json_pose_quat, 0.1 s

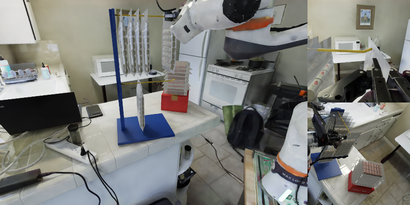R 530 47 520, 71 -70 0, -70 -71 1, 5. Camera 264 652 466, 46 -78 -42, -86 -51 0
{"arm": {"position": [0.530, 0.047, 0.520], "rotation": [0.273, 0.655, -0.264, 0.653], "gripper": 0.005}}

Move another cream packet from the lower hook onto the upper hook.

{"arm": {"position": [0.548, 0.057, 0.520], "rotation": [0.271, 0.653, -0.270, 0.654], "gripper": 0.000}}
